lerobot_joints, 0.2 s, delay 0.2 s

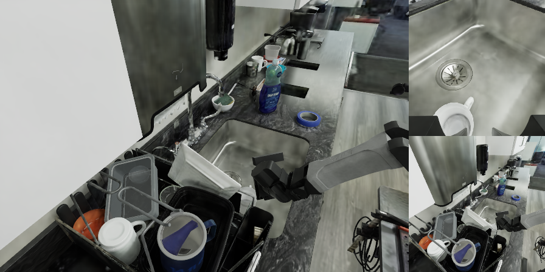R joints 4 133 82 -1 41 36, 512 -60 120, 50 -63 -59, -76 -65 5, 34. Camera 420 497 784, 40 -68 -61, -87 -49 -2
{"j1.pos": 3.6, "j2.pos": 132.7, "j3.pos": 81.8, "j4.pos": -1.1, "j5.pos": 41.3, "j6.pos": 36.5, "grip.pos": 46}

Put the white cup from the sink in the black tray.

{"j1.pos": 1.7, "j2.pos": 138.2, "j3.pos": 84.5, "j4.pos": 5.2, "j5.pos": 38.2, "j6.pos": 33.5, "grip.pos": 39}
